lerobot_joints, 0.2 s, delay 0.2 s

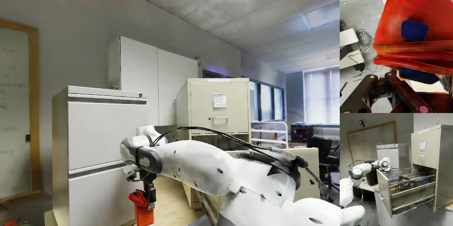R joints 55 54 -73 -67 47 89 99, 695 164 168, 0 -5 -100, 96 -27 1, 58. Camera 43 514 555, 81 -58 2, -58 -81 -3
{"j1.pos": 54.9, "j2.pos": 53.6, "j3.pos": -72.9, "j4.pos": -67.3, "j5.pos": 46.8, "j6.pos": 89.2, "j7.pos": 98.7, "grip.pos": 70}

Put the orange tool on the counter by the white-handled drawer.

{"j1.pos": 53.4, "j2.pos": 58.2, "j3.pos": -69.7, "j4.pos": -67.0, "j5.pos": 49.3, "j6.pos": 92.8, "j7.pos": 100.3, "grip.pos": 21}
